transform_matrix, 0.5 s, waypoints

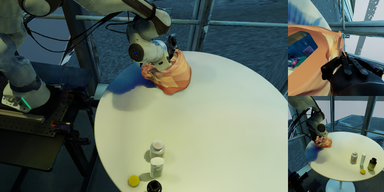R 645 325 121, 42 77 -49, 13 48 87, 7. Camera 655 -604 862, -11 63 -77, 98 18 0
matrix: -0.899 0.129 0.418 0.645 0.426 0.478 0.768 0.325 -0.101 0.869 -0.485 0.121; gripper: 0.007

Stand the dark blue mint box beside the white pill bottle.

matrix: -0.899 0.130 0.418 0.643 0.426 0.481 0.766 0.324 -0.102 0.867 -0.488 0.123; gripper: 0.005
